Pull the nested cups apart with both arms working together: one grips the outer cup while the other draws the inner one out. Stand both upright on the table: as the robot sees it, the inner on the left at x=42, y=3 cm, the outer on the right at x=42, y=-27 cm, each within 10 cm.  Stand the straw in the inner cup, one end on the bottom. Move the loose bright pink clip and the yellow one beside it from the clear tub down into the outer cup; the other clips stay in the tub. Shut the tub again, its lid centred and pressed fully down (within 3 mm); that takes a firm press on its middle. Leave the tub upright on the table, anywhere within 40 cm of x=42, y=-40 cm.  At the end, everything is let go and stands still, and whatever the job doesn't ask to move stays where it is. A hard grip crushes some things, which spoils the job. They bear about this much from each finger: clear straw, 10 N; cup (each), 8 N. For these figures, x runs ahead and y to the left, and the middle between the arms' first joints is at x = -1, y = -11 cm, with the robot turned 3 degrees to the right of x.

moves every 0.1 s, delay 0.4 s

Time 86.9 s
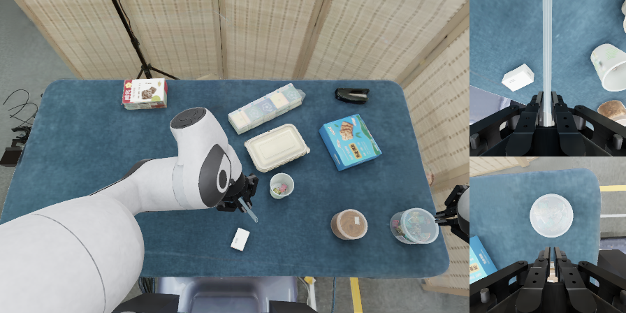C570 R622657268500600500494500400006e558542183 L506674278535587467579492561011e442546215

L473475509488495488500
L472479510488495488500
L472482510488495488500
L474484510488496488500
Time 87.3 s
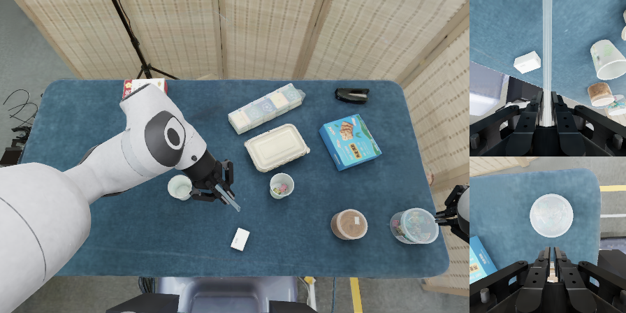C570 R622657268500600500494500400006e558542183 L496665282550575457573491568011e437546217

L474485511488496489500
L485493508493497494500
L488495507494497494500
L489494505493497493500
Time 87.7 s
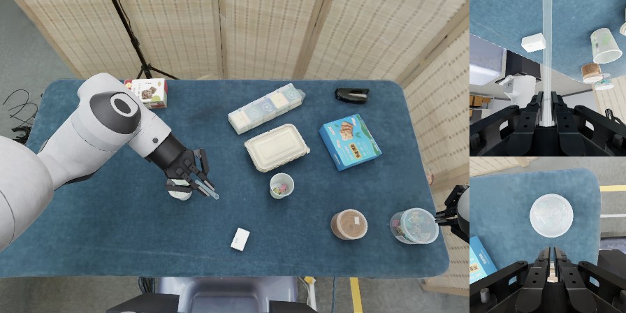C570 R622657268500600500494500400006e558542183 L484655285565557449566493575011e434547222

L481495508492497492500
L487498506497498495500
L495497504497499496500
L495497503497499497500
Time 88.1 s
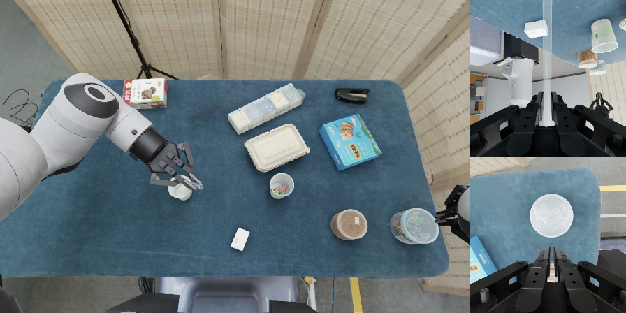C570 R622657268500600500494500400006e558542183 L475650288574540446560496580011e435551230

L490499504496498496500
L491499505497498497500
L494499504498499497500
L495499504498499497500
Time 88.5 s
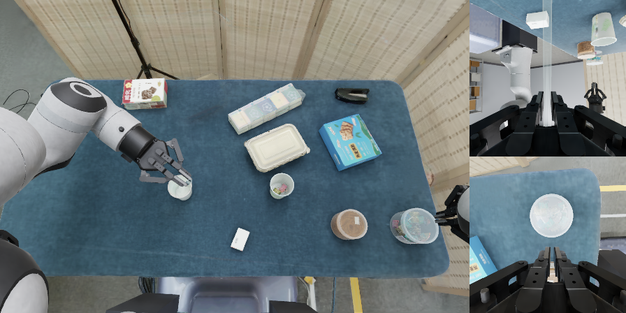C570 R622657268500600500494500400006e558542183 L470649290578530446558498582011e434554236

L494499504497499496500
L494500503498499497500
L497500503
hold
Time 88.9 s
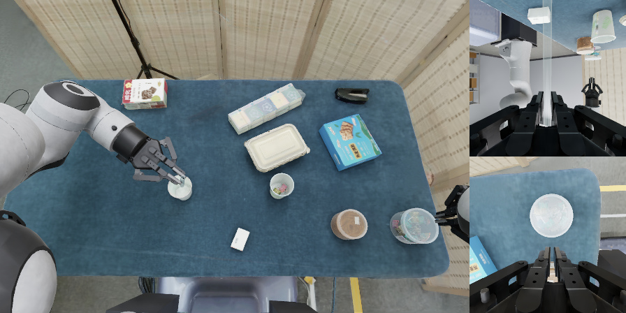C570 R622657268500600500494500400006e558542183 L467648291580525446556500583011e434556239

hold
hold
hold
R500500500500500500540 L500514500
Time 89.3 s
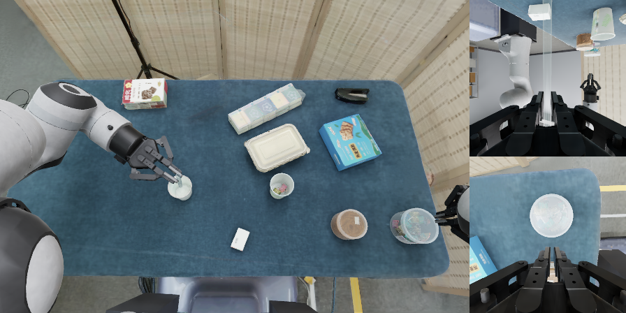C570 R622657268500600500494500400006e558542183 L465648291582521446555500583011e433558241

R500500500500500500540 L500528500
R500500500500500500540 L501540500
R500500500500500500540 L501539501
R500500500500500500540 L500520502
R500500500500500500540 L499514502
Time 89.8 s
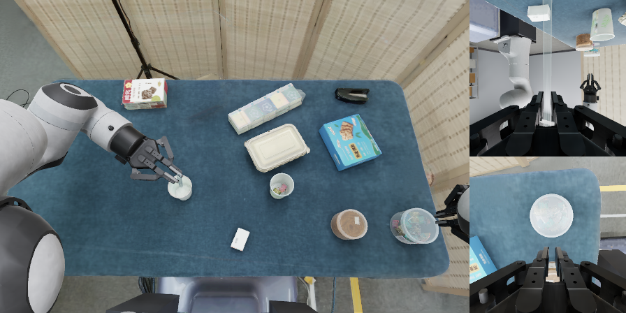C570 R622657268500600500494500400010e558542183 L465649292582521446555500583011e433558242

R500500500500500500538 L499515501
R500500500500500500529 L500521500
R500500500500500500520 L501520500
R500500500500500500511 L500509502500500500525
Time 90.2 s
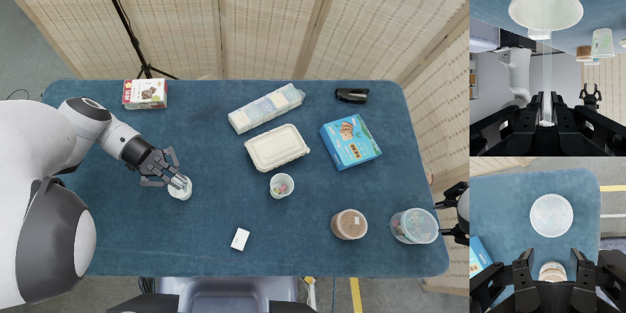C570 R622657268500600500494500400051e558542183 L465664291582521446555500583011e436565250

L499501502500500500525
L499499501500500500523
L500500500500500500514
L500501500500500501505
